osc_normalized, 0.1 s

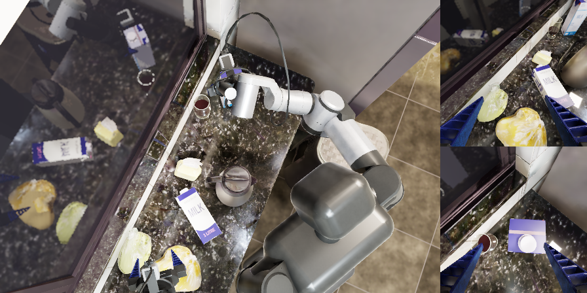R 579 -123 245, 57 -19 -80, -32 -95 0, 102. L 240 419 285, 75 -29 -59, -39 -92 -4, 103. Camera 159 244 1541, 18 -15 -97, -61 -79 1

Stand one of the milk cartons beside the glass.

[-0.008, -0.014, -0.009, 0.015, 0.017, -0.006, -1.00, 0.000, 0.000, 0.000, 0.000, 0.000, 0.000, -1.00]
